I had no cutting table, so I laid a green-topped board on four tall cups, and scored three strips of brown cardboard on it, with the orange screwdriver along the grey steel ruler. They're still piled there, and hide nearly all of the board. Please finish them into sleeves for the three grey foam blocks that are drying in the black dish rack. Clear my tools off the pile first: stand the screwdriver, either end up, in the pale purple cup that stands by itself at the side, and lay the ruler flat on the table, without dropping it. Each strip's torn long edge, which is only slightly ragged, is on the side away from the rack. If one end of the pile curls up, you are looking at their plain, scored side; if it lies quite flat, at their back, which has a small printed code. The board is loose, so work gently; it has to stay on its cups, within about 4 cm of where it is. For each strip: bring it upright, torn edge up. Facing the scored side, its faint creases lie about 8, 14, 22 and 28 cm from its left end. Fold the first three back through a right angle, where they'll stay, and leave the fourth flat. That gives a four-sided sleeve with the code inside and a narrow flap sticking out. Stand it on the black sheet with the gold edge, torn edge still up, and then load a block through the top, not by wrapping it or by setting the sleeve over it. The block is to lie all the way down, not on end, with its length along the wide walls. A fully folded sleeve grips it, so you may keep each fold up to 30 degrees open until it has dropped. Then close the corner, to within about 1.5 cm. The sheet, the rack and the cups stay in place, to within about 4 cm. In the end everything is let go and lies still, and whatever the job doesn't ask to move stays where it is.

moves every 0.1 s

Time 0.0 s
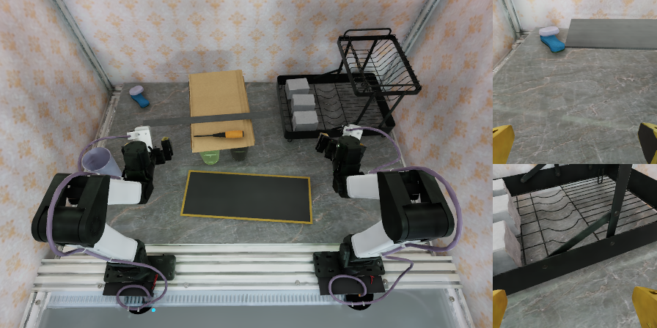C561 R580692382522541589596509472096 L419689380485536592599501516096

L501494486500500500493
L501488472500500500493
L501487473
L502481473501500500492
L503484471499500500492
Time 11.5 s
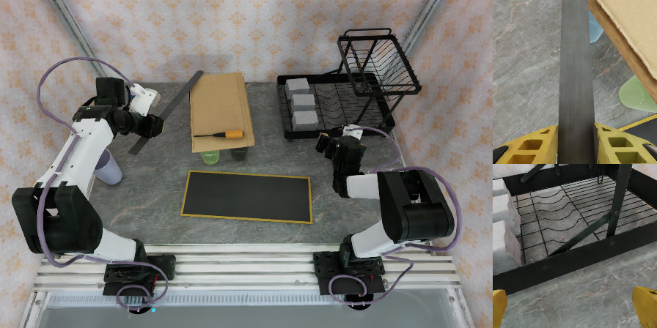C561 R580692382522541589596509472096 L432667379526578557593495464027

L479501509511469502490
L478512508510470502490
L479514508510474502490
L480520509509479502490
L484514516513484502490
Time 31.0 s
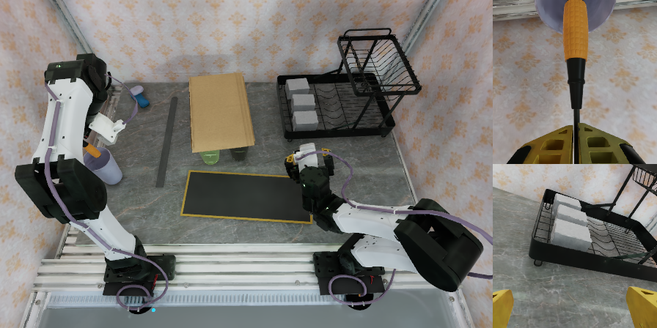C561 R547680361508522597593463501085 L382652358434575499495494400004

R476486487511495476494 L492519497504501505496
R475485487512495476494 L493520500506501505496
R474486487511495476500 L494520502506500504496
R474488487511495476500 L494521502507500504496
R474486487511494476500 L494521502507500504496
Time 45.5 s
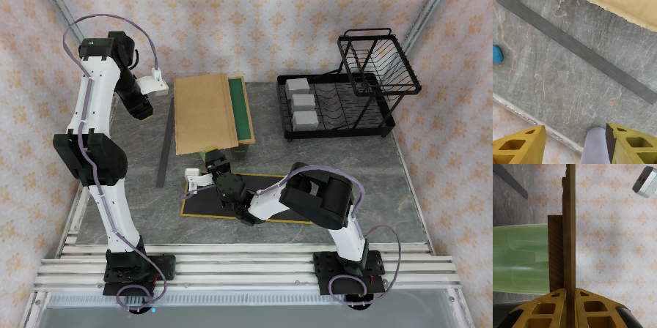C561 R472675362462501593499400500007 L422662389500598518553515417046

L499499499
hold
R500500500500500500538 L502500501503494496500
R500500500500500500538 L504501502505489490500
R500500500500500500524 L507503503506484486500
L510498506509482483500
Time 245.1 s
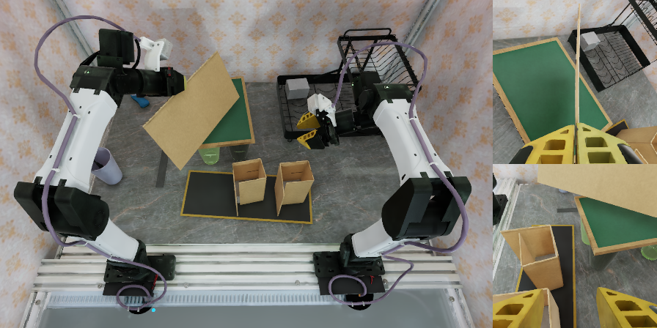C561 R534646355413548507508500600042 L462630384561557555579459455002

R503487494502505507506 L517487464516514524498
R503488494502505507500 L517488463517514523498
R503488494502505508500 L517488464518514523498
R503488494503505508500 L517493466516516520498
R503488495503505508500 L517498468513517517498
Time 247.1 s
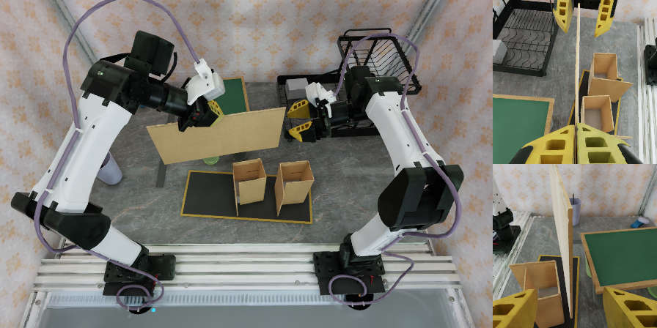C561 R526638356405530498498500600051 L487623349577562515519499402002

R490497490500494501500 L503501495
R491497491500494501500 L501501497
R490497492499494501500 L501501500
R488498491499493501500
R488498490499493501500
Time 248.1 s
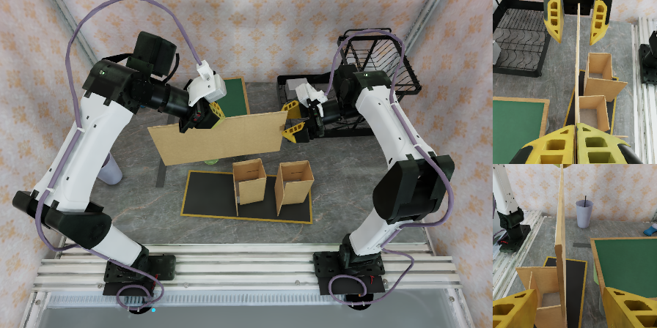C561 R521638355405530490490500599051 L488623348578562512517498402002

R497498493
R497498494
R498498496
R499499498
hold
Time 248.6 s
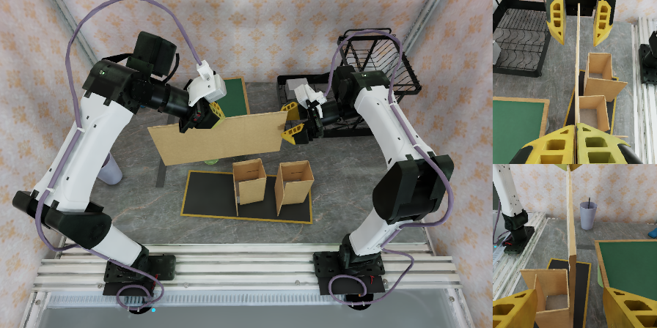C561 R521638353405529488488501599051 L488623348578562512517498402002

hold
hold
R500500500500500500460
R500500500500500500460
R500500500500500500468
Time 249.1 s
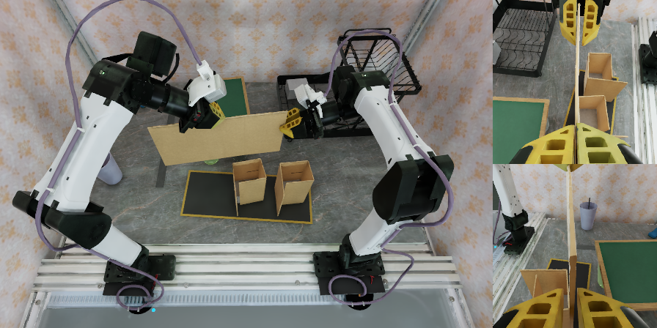C561 R521638353405529488488501599007 L488623348578562512517498402002

R500500500500500500488
hold
hold
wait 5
L500500500500500500540
L500500500500500500540
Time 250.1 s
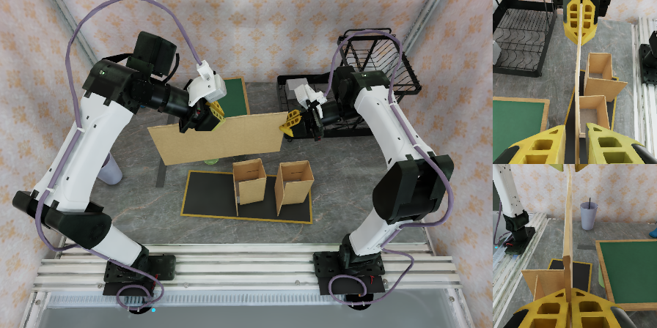C561 R521638353405529488488502599002 L488623348578562512517498402028

L500500500500500500526
hold
hold
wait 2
L500485500501500499500
L500471500502500499500
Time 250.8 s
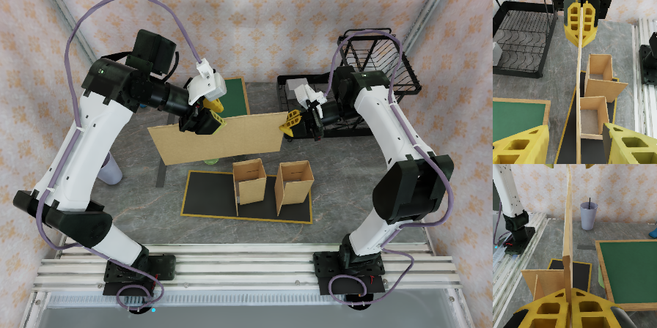C561 R521638353405529488488501599002 L488622348578562513517499402042

R500495501 L498462500502500498500
R500491501 L494465498500500499500
R492491500500504501499 L481483502496493501500
R484494498498508501499 L471497507493486502500
R477496496497512501499 L459507512491480502500
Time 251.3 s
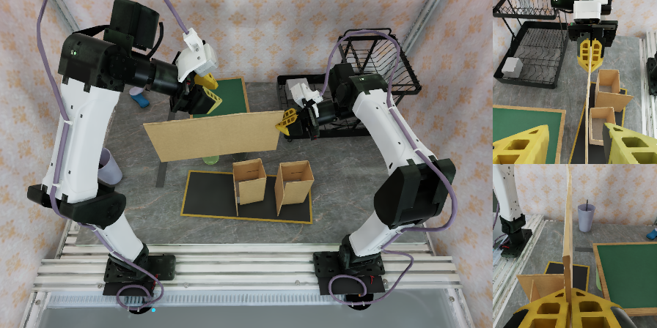C561 R517637352405528490490502599002 L485607352579558522524504403042

R474490498500515501498 L455505516493477502500
R473487507502518501499 L452501515496476501500
R473489513502520502498 L452497515499476500500
R473492517501522502499 L452497516500476500500
R474491517502523502498 L453495520501476500500
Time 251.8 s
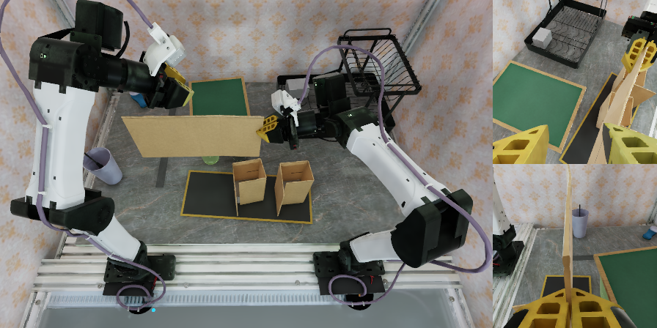C561 R505637349404528501502505600002 L468609359569561539551498414042

R473488517503527502498 L454494523502476501500
R473486517505530502498 L454495523502475501500
R473486518505534503498 L454495523502475501500
R474485520505537503499 L453494523503475501500
R476485523505540504498 L452493522503475501500
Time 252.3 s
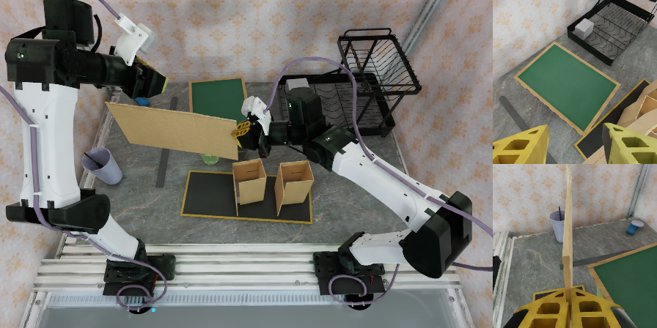C561 R489637347408531522524504597002 L451609368554563556573497432042

R478483525506542504499 L451493522503475501500
R480483527506543505499 L451492522503474501505
R481484530505544505498 L451492524503474501505
R480483533505544506499 L453494525504474501500
R480476533507544508499 L454499526503474501500
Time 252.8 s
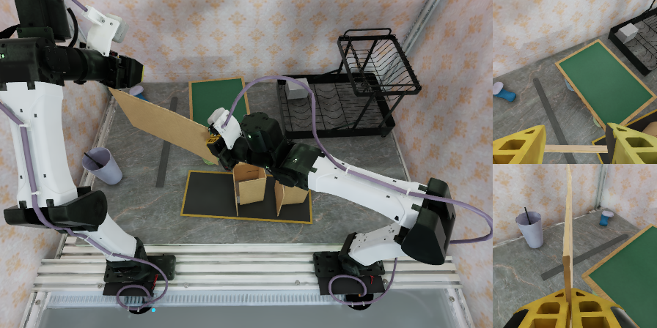C561 R474641346422537551555499584002 L435607374536563569590498456046

R482471531508544510499 L464514522502481501500
R484470528508544510498 L472527518502487501500
R488474526506541510499 L481532511503492501500
R495479524505538509498 L486518506508494502500
R502487522504533507498 L490503505511496503500
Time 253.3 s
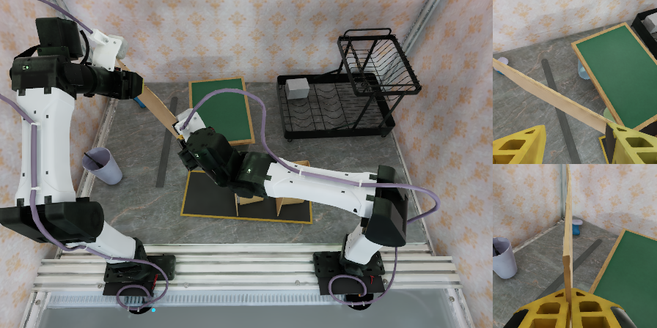C561 R460638349443532576579497561002 L429624378529568567594494466046

R508491519503528506499 L491495505512496503500
R508493516503525505498 L491491505510496502500
R507492514502523504498 L491491504508496502500
R506491512502521504499 L492490503507497502500
R507493511502519504498 L492491501506497502500
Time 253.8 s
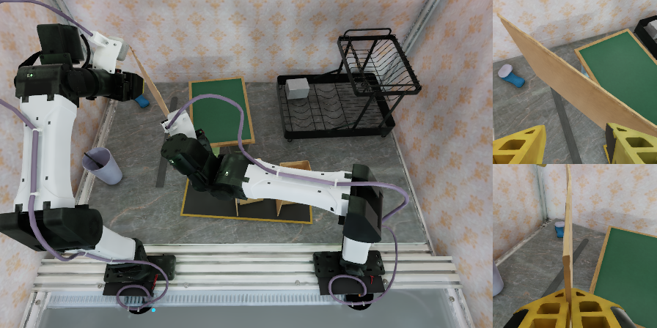C561 R457639351456532584588498547002 L429624380528565571594496466046

R508495510503518503499 L492492500505497502500
R507496510503518503499 L492493500505497502500
R506496509503518502499 L493494500504497502500
R508495509503516502498 L495495500503498501500
R512494509503514502498 L497497501
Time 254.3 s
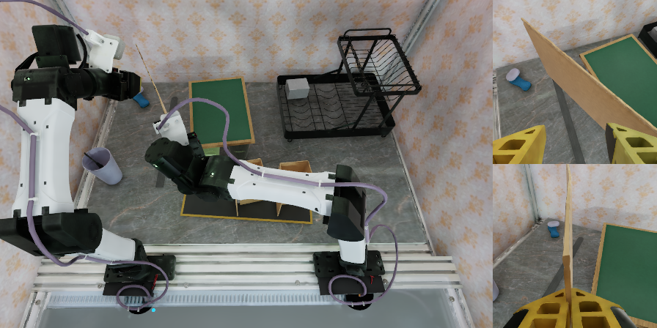C561 R454640351464533587592498539002 L428622379525562574595499468046

R515493509504512503498
R514491509504511503498 L499502500
R513491508504510503498 L500502500
R513491508504510503498
R511491508504509503499
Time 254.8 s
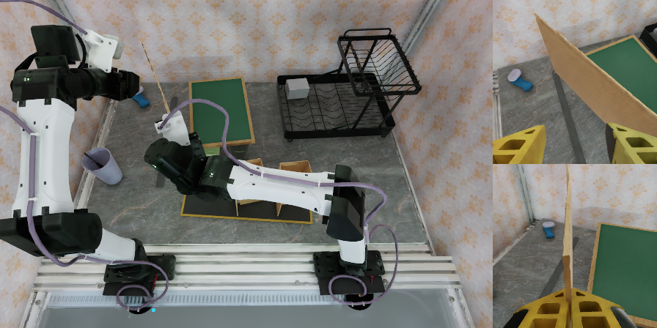C561 R455640352467532589594498535002 L427622380525562575595499469046

R509492507503508502498
R507493505503506502498
R504495503502504502498
R502497502
R500498501
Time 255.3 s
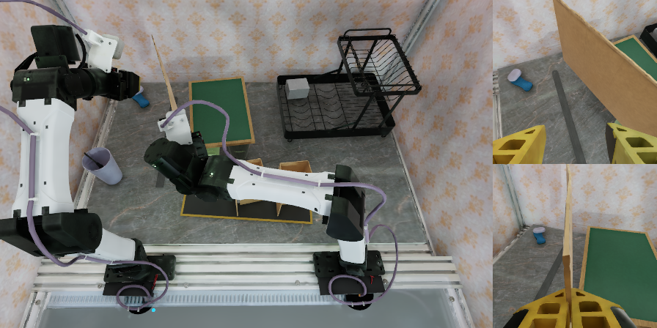C561 R458639353473529592596498529002 L427622380525562575595499469046

R498498500
R498499500
hold
hold
hold
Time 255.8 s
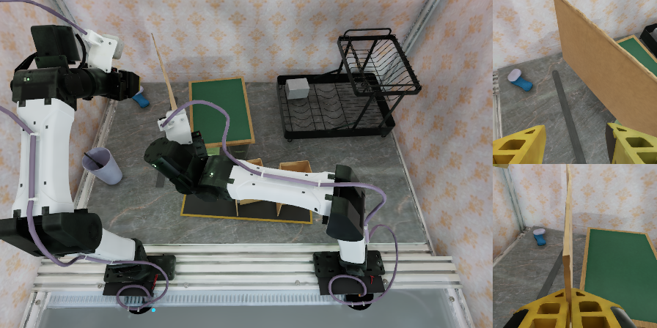C561 R458638354473528592596499529002 L427622380525562575595499469046

hold
hold
L505492502500493500500
L509484504500485500500
L514479507500479500500
L516480509500476500500
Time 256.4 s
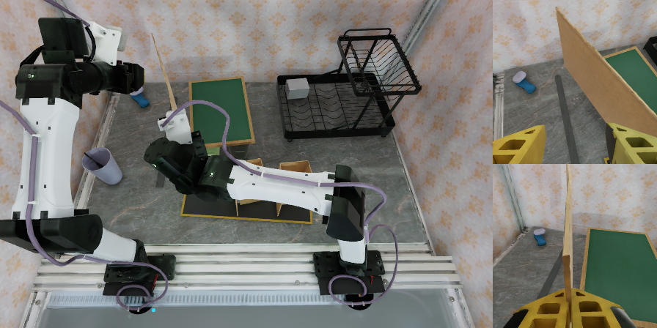C561 R458638354473528592596499529002 L432615380518559579598499478046

L515494513497472500500
L515505515495470501500
L516510515495469501500
L513509514497469502500
L504506508498474502500
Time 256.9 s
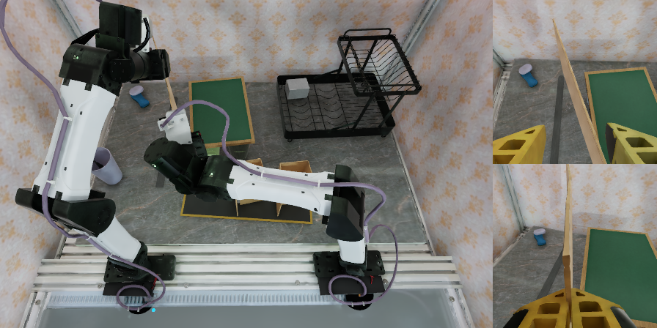C561 R458638354473528592596499529002 L444615386497561579600498505046

L501506506499476502500
L500507504499478503500
L502507503499482503500
L501513501498486503500
L496515499497489504500
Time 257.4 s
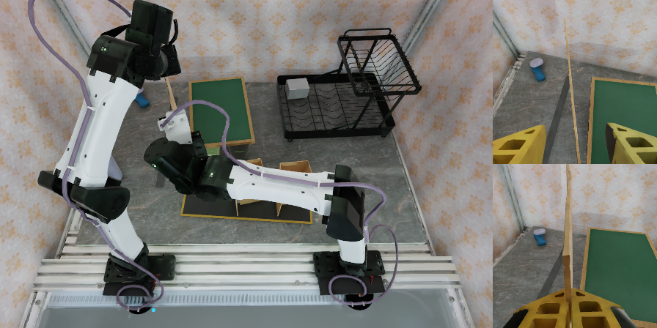C561 R458638354473528592596499529002 L446616388482561577597497525046

L495515499498491504500
L497518499497493504500
L499519499497494504500
L499511499500495503500
L499507499501495503500
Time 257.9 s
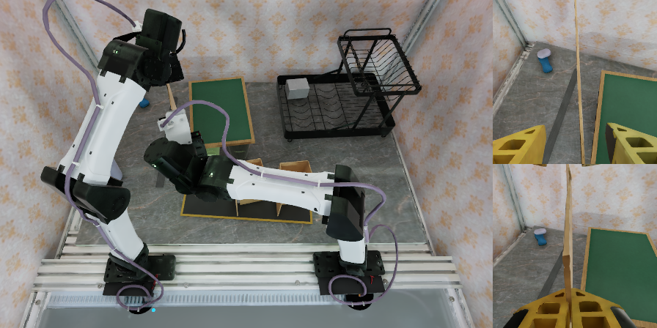C561 R457638354472529592596499529002 L445623388476564573595501531046

L499501499503496502500
L500494499504497502500
L500492498504498502500
L500491498504498502500
L499491498504498502500
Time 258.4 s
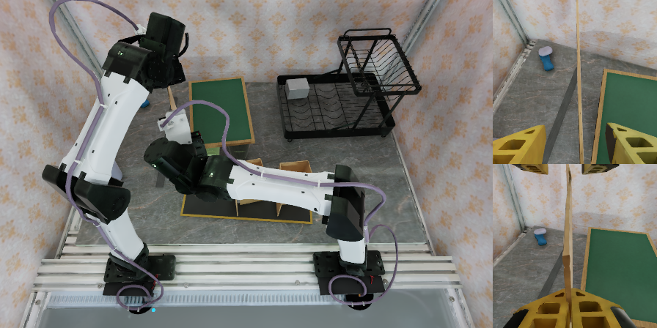C561 R457638354472529592596499529002 L445624389474564572594501533046

L499492498504498502500
L499493498503499502500
L499495498
L499497498
hold
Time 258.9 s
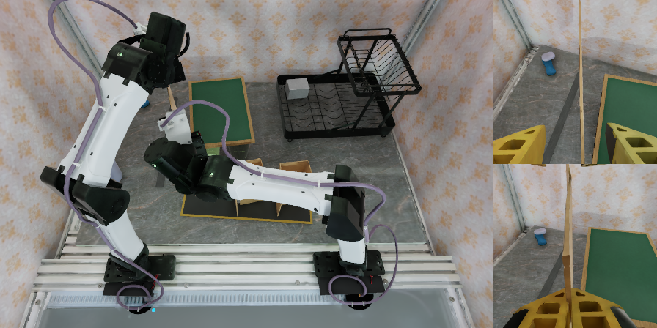C561 R457638354472529592596499529002 L445622388472561574594501534046

hold
hold
hold
L501504500500501500487
L502505500501501501487
